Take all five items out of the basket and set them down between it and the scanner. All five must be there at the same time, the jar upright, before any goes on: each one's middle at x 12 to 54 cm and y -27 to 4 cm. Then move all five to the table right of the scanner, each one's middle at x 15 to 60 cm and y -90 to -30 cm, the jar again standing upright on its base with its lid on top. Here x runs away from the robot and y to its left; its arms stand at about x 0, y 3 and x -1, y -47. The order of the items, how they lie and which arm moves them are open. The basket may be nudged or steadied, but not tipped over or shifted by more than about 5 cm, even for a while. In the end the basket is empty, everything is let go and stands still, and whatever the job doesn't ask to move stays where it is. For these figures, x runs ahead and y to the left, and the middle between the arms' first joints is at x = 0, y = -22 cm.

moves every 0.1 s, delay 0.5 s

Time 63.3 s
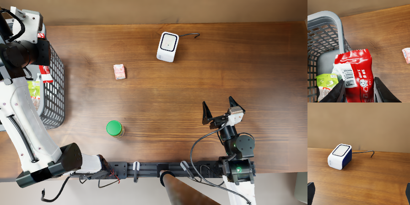C572 R558675310481503598598503519104 L416627335484575564598522499030

L523539502488500495500
L528548503485500494500
L521539503488500495500
L520542503487499496500
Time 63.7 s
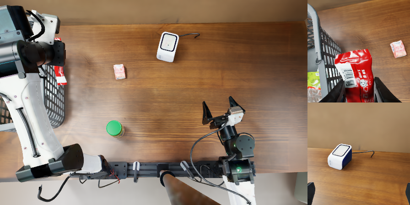C572 R558675310481503598598503519104 L424635337490581558599516495030

L521547503486499496500
L526553503484500496500
L519544503487500497500
L518544502487499497500
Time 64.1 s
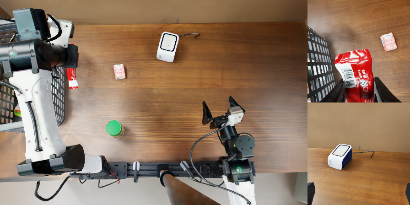C572 R558675310481503598598503519104 L431643337494586551599511492030

L519546501487499498500
L524553500485500498500
L519545499487500498500
L518545497487499499500
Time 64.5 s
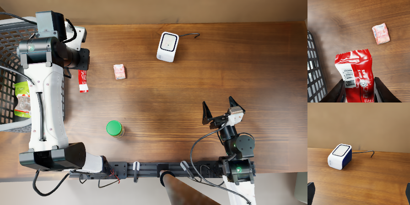C572 R558675310481503598598503519104 L437654337498592540599506491030

L518546497488499499500
L522554496486500499500
L517546495487500500500
L517546493487499500500
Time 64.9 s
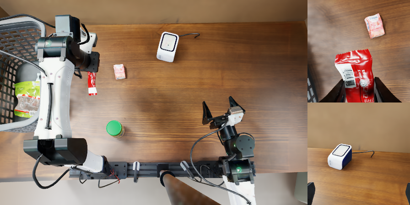C572 R558675310481503598598503519104 L443665338500595531599503490030

L518547493488499501500
L520554492487500501500
L515546491488500501500
L513546489488500501500
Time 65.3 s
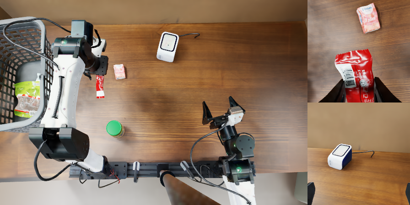C572 R558675310481503598598503519104 L447675338501598522599501489030

L514548490489499501500
L517555488487500501500
L514547486488500501500
L512546485489500502500
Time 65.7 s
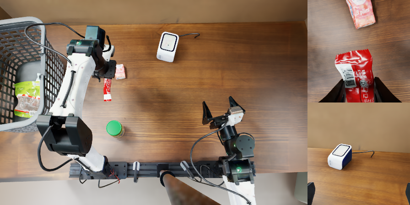C572 R558675310481503598598503519104 L452686338501599514599501489030

L511547486491500501500
L511552484490500502500
L509548481489500502500
L507541483491500502500
